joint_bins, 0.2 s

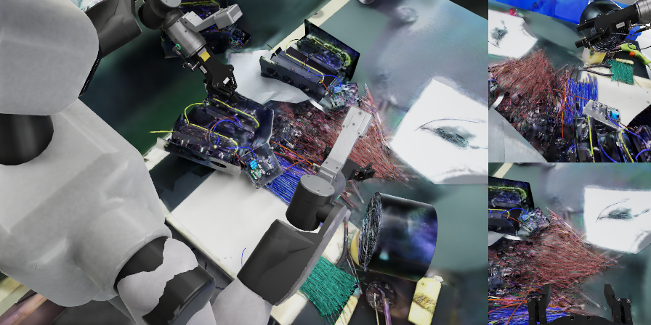R joints -8 13 2 -124 10 62 4, 467 -229 166, 79 9 -60, 14 -99 3, 70. L joints -24 34 24 -93 -7 41 -74, 427 68 158, 6 -78 -63, -95 -24 21, 3. Camera -32 -374 973, 37 33 -87, 67 -74 0

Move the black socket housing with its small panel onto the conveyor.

128 128 128 128 128 128 128 255 127 128 128 128 128 127 128 0
